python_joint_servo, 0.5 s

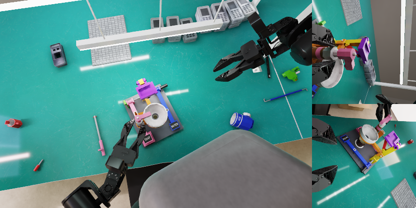R joints -59 -71 61 -98 -49 37 70, 414 -245 222, -8 73 -67, 89 -25 -37, 46. L joints 37 60 -29 -138 22 -5 27, 299 94 176, 83 -49 -25, -51 -86 -1, 29. Camera 168 51 861, 27 -6 -96, -21 -98 0
right.servo_j([-1.028, -1.244, 1.064, -1.711, -0.857, 0.652, 1.217])
right.gripper.move(0.046)
left.servo_j([0.650, 1.048, -0.500, -2.405, 0.384, -0.091, 0.465])
left.gripper.move(0.029)

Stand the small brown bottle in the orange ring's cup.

left.servo_j([0.637, 1.022, -0.517, -2.365, 0.367, -0.109, 0.448])
left.gripper.move(0.000)
